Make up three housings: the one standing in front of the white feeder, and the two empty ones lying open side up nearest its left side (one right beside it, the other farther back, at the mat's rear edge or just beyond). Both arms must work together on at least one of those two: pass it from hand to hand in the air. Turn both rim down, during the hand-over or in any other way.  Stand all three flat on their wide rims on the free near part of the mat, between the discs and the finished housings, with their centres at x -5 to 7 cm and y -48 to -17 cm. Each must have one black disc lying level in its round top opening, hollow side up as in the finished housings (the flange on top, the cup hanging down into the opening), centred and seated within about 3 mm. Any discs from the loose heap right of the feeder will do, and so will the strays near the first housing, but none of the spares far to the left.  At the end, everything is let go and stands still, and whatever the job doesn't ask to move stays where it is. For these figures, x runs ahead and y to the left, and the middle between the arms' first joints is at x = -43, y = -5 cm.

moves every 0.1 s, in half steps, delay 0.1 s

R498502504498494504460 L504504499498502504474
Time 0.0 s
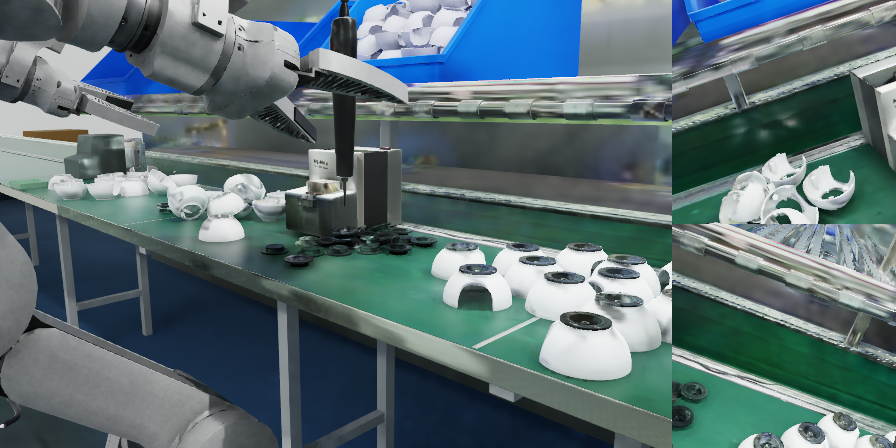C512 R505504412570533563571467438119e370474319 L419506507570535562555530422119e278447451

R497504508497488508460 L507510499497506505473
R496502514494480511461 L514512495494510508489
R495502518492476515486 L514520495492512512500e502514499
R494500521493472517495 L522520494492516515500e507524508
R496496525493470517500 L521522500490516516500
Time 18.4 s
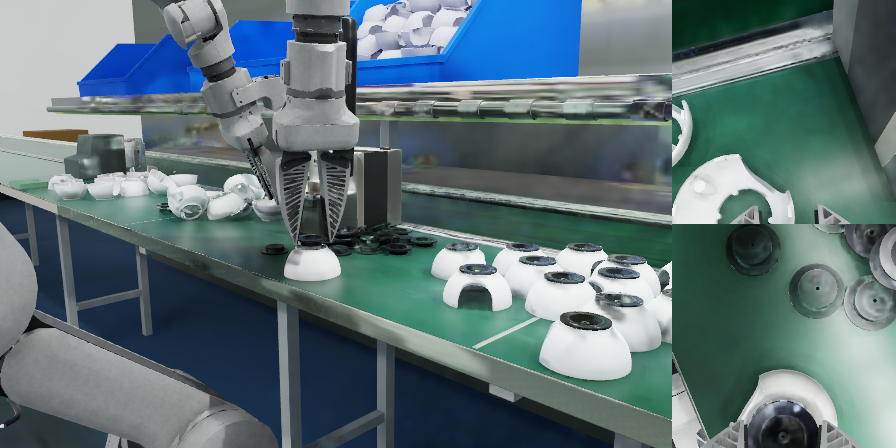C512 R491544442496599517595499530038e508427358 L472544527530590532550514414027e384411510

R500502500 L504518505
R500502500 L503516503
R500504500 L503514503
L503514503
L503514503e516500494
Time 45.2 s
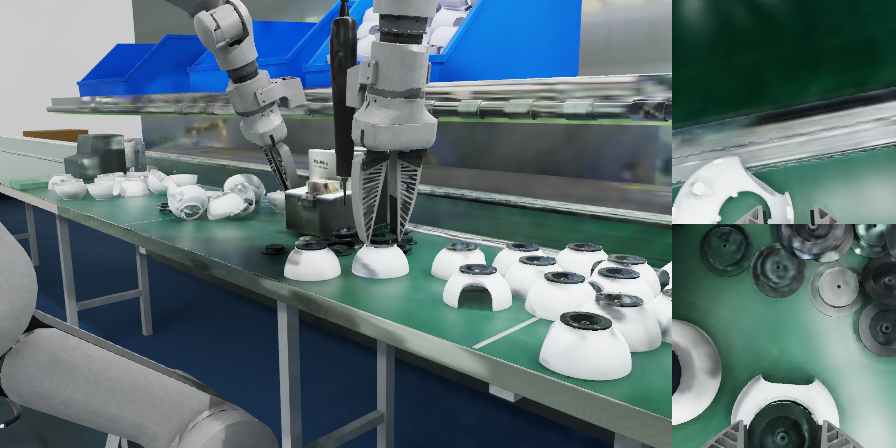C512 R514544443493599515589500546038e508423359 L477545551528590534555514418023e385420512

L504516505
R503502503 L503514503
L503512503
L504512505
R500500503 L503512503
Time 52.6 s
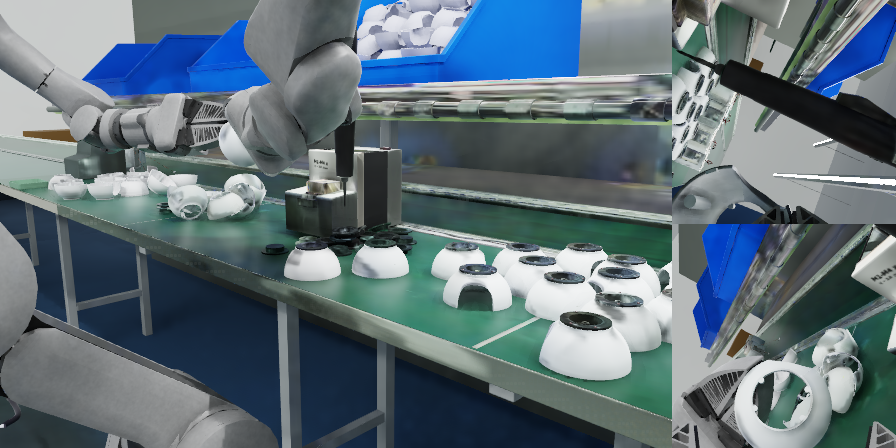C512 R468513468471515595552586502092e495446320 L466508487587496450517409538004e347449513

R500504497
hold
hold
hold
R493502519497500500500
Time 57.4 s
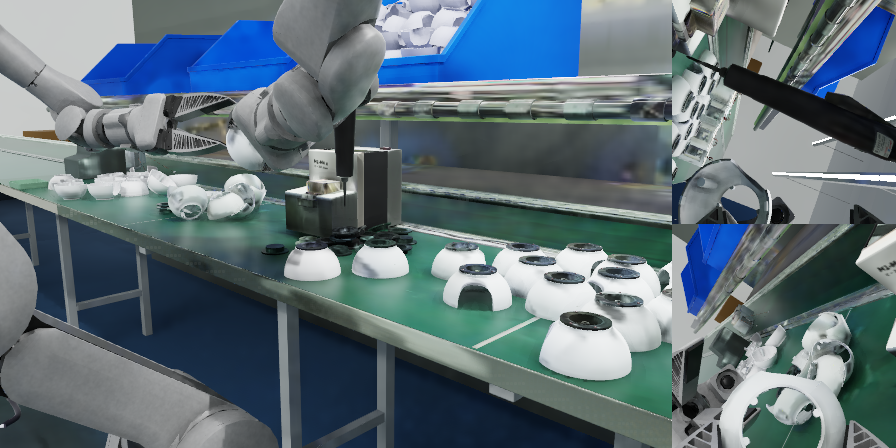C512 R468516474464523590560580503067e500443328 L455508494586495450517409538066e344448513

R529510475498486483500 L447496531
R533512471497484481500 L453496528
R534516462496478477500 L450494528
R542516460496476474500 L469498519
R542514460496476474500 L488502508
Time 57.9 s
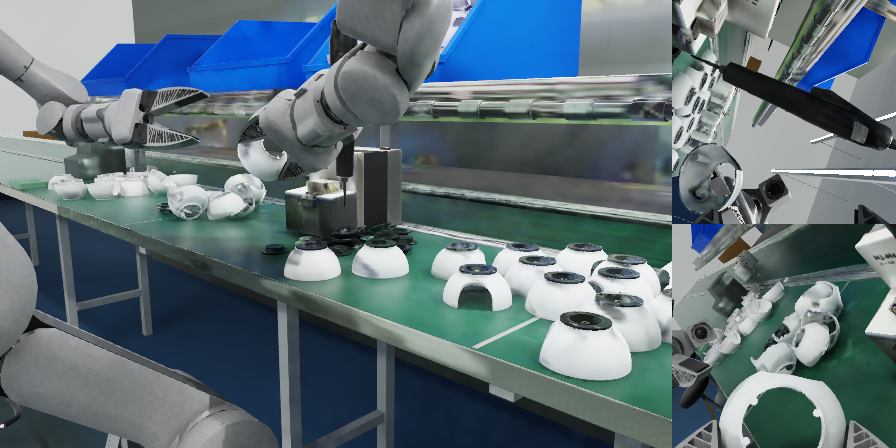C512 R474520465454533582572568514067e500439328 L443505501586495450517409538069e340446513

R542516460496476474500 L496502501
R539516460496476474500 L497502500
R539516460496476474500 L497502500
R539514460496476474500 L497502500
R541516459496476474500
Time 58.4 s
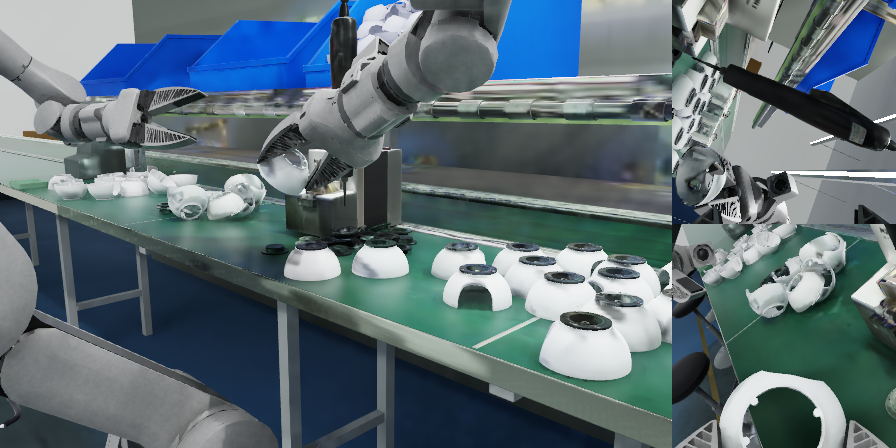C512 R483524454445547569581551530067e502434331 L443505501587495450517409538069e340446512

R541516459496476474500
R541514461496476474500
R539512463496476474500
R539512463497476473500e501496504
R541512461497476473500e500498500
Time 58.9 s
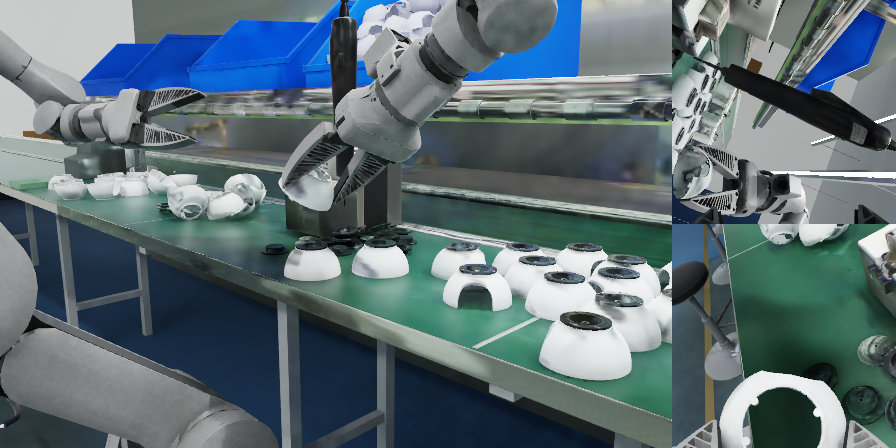C512 R491528443444563554582533547067e504429334 L442506501587495450517409538069e340446512

R541512461497478476500
R541510464497476476500
R538510464497474476500
R538512461496476474500
R538512461497476473500
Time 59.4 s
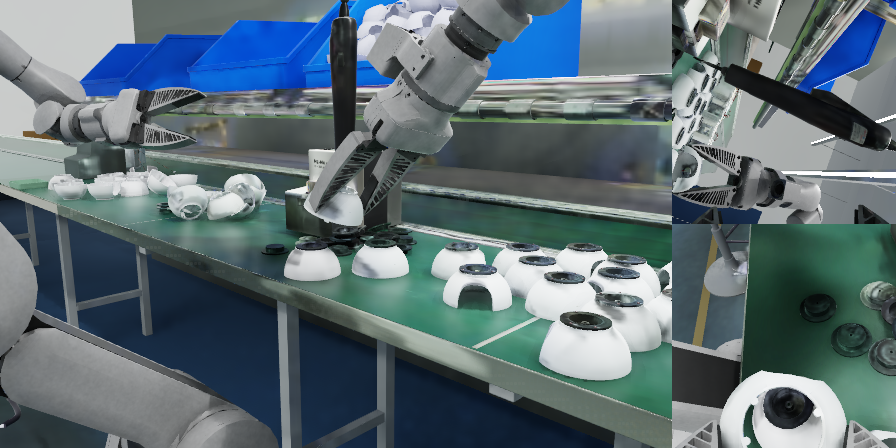C512 R501533433449577539575516564067e504427335 L442506501587495450517409538069e340446512

R538510464499476474500
R535510464497476476500e496498493
R535510464497474476500e496500490
R529520472498480480500
R523532477500484484500
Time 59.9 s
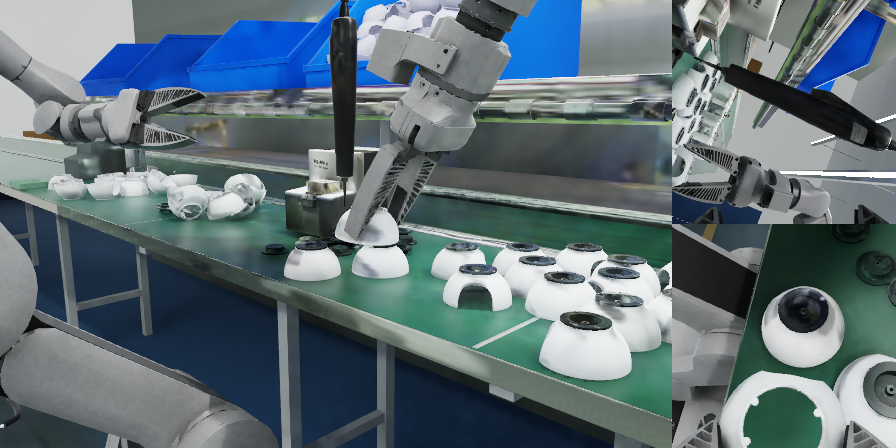C512 R510537422461588527561503579067e503426334 L442506501587495450517409538069e340446512

R511542485501490492500
R502544493
R500538494
R502526499
R503520503
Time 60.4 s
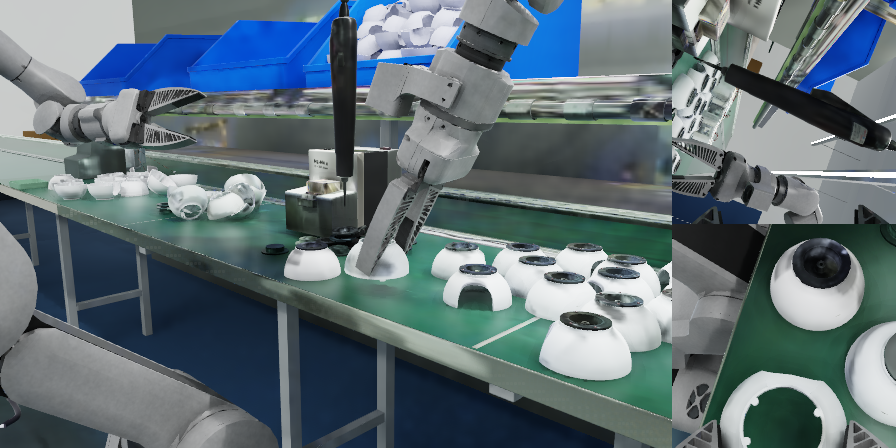C512 R512547419464590524556500583067e504428336 L442506501587495450517409538069e340446512

R503518503
R501514502 Le505492503
R503512503 Le505492503
R504506505 L505492506
R503506503
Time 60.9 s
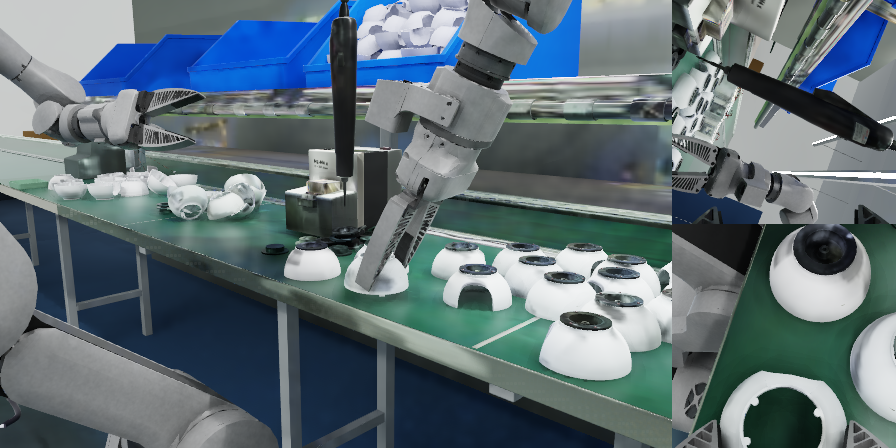C512 R512551419464590524556500583067e505430337 L442505501586495450517409538069e340445513

R503506503 L497508497
R503508503 L499504498
R504508505e499514498
R505504503e499512498
R503506495
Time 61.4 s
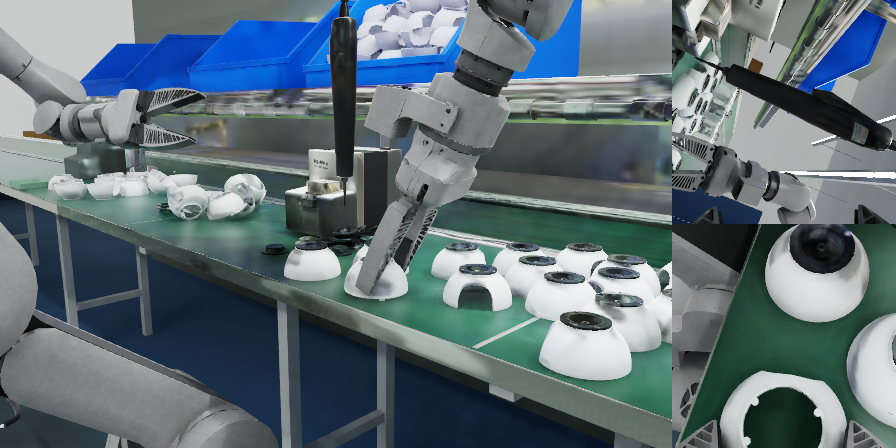C512 R512552420464590525555499583067e505431337 L442506501586496450517409538069e341445513

R505502496
R503502497499502498514
R503502497499502498514
R502500499500500500508
hold
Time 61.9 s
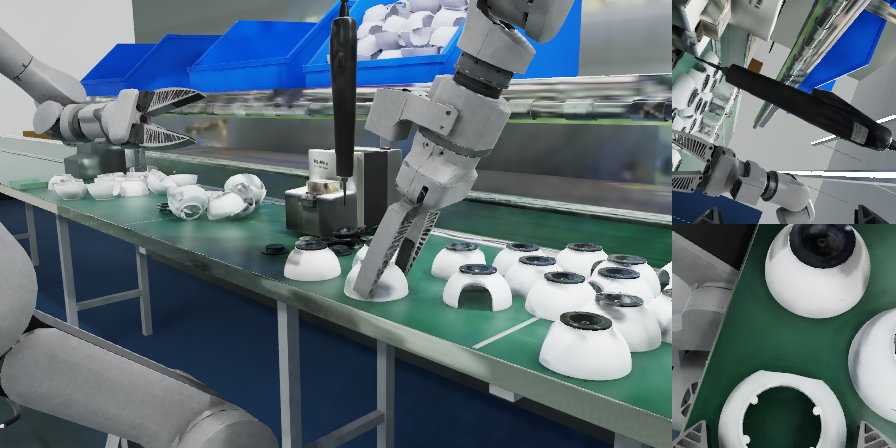C512 R512553420465590525556499583079e505432337 L442506501586496450517409538069e341445513

hold
hold
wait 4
R503484497
R505466496
R514440507499504498495
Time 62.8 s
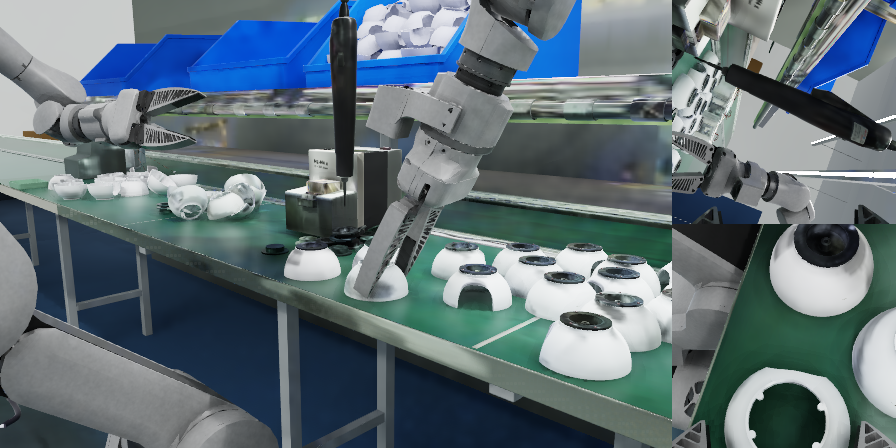C512 R512551419464590524555500583079e505431337 L442506501586495450517409538069e341445513

R518426514497506497495
R520442544498512494492
R520464565495518491492e508482527
R516474566495516491492
R509486561492518494494
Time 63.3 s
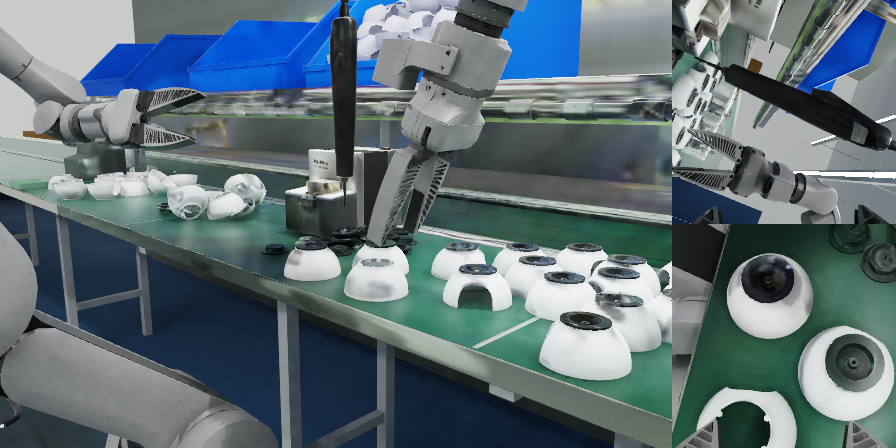C512 R516539427470592524563501577065e505425339 L442506501586495450517409538069e341445513

R513490569491520492500
R512492564492516491500
R512500564492516491500
R515504572492518491500
R513506563493516492500
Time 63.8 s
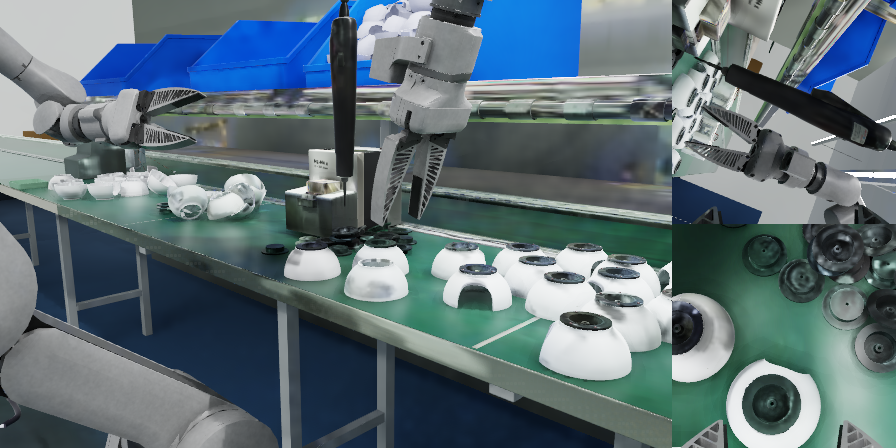C512 R519537443480596521575501566061e508422353 L442506501586495450517409538069e341445513

R511510557493516492500e503516564
R511510555493516492500
R507514544493514495500
R506510537495510497500
R504506526497506497500
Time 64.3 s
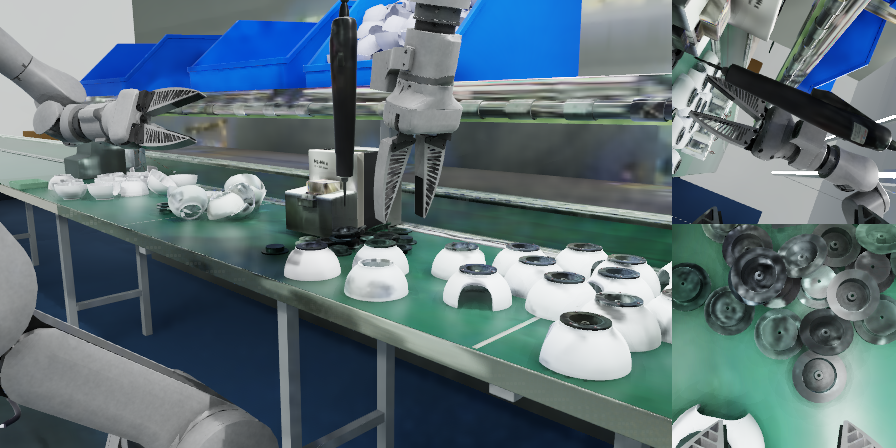C512 R522540456488598517583501555061e508424368 L442506501586495450517409538069e341445513

R503504524497504497500
R503500524499506498500
R501500523
R502502520500504497500
R500500518499504498500
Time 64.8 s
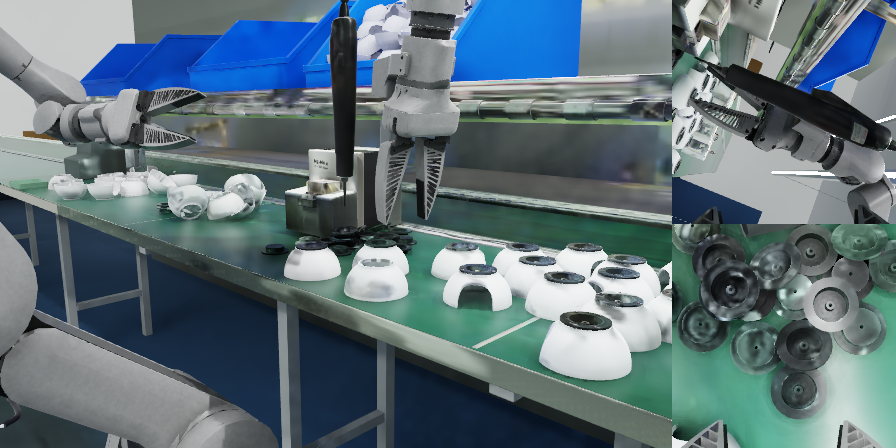C512 R523541460490598516586500552061e507426374 L442506501586495450517409538069e341445513

R500498518499504498500
R500498518
R500500518502504499500
R501498513
R499498508
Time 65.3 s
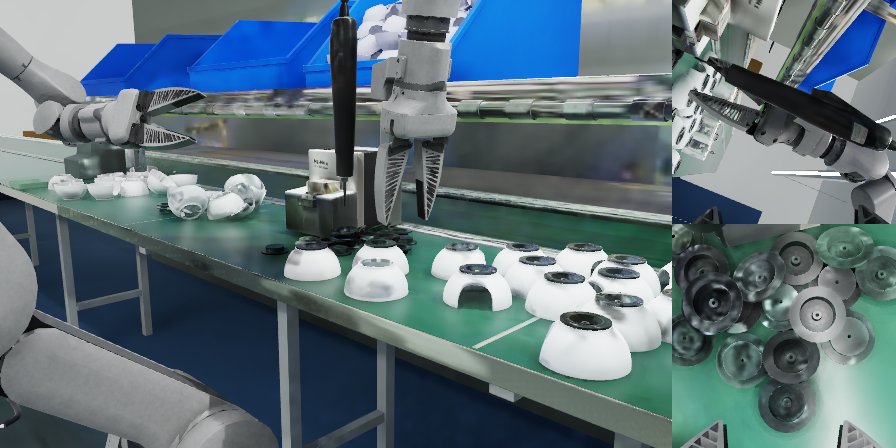C512 R524542463492599515587500549061e506427378 L442506501586495450517409538069e341445513

R499496508
R499496508
R499494508
R498494507
R501496504
R500498503
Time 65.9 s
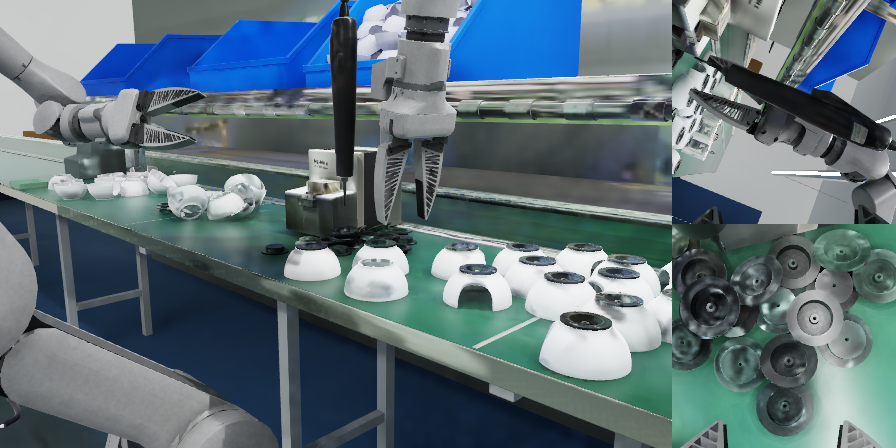C512 R524542464492598515587500549061e506427378 L442506501586495450517409538069e341445513

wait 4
R500514503
R497528505
R495536507
R494534508
R494530505
R495518504
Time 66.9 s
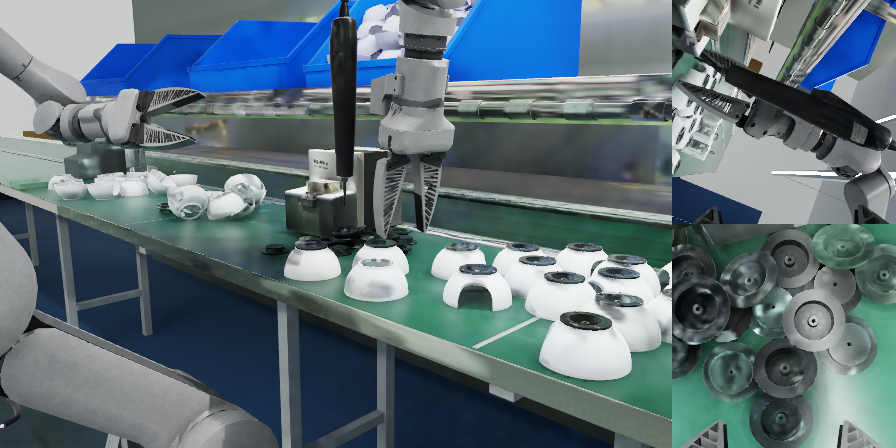C512 R523548465492599515588499548061e506431380 L442506501586495450517409538069e341445513

R497514503
R498514504
R498516504
R498510504
R497510503
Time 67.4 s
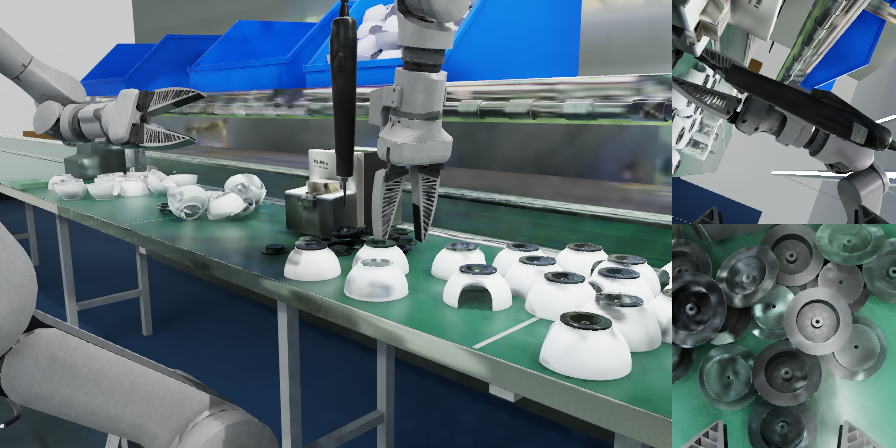C512 R523551466492598515588500548061e505433381 L442506501586495450517409538069e341445513

R498510504
R498512504
R498512504
R500508503
hold
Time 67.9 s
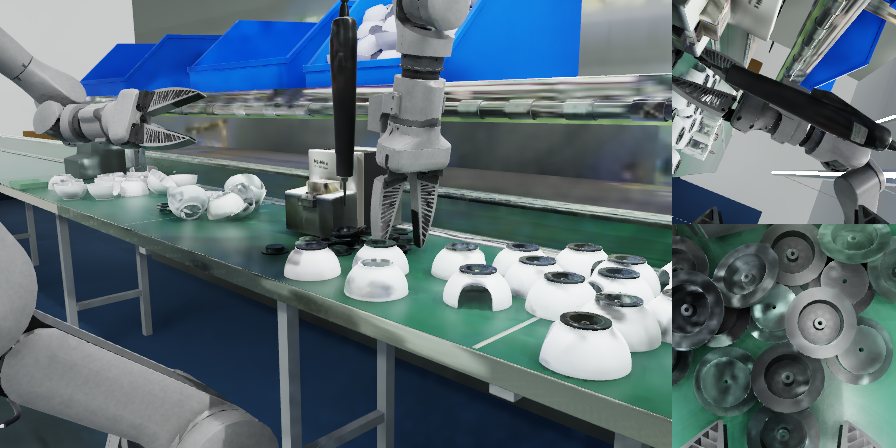C512 R523554466492598515588500548061e505434382 L442506501586495450517409538069e341445513

R498500501500500500495
R498500501500498500495
R500502500500498500494
R500500500500500500494
R500502497498500501494
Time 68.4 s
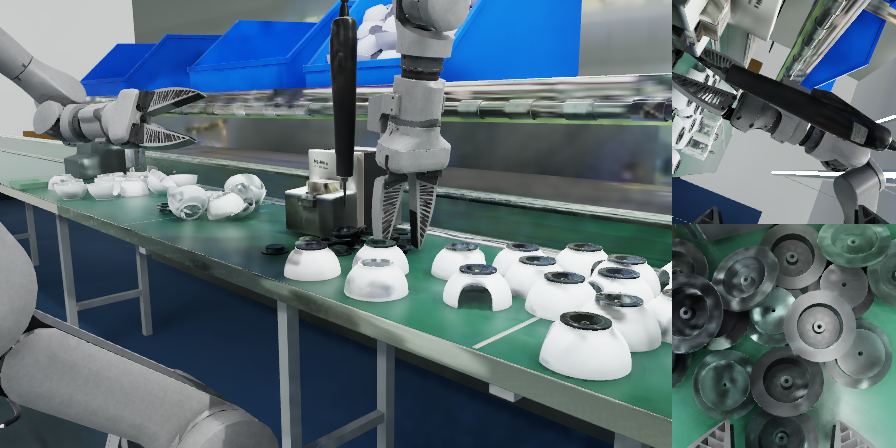C512 R523554467492598516587499549052e505435382 L442506501586495450517409538069e341445513

R500502497498500501494
R500500500499500498494
R500500500499500498494
R499500498500500500494
R502500499500500500494
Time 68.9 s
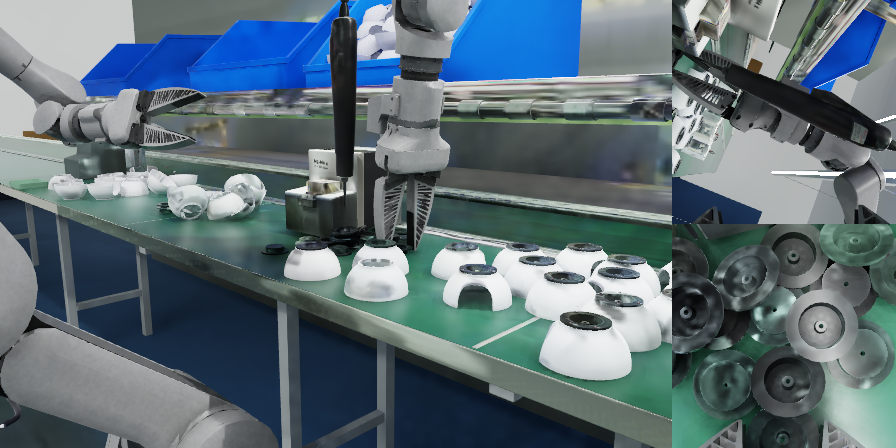C512 R522554466492599515587500549039e505435383 L442506501586495450517409538069e341445513

R500500500500500500494
R501498502500500500495
R501500502500500500495
R501500502500500500507
hold
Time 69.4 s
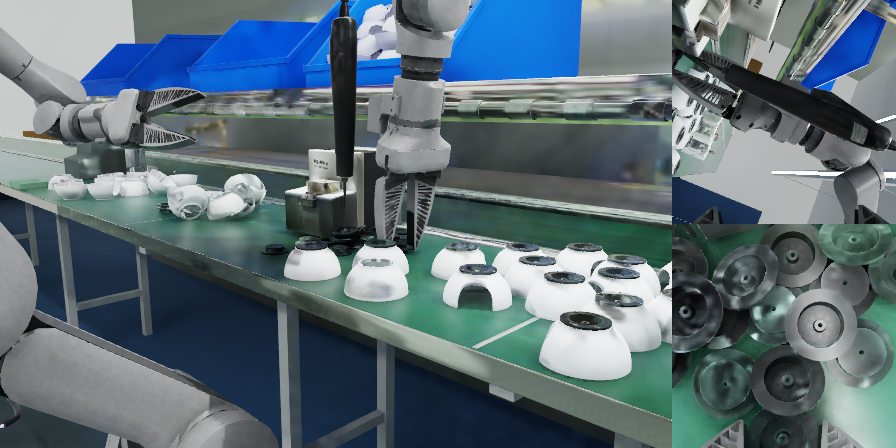C512 R523554466492599515587500549039e505435383 L442506501586495450517409538069e341445513

hold
hold
R500482497
R500464497
R500438494
R501420492
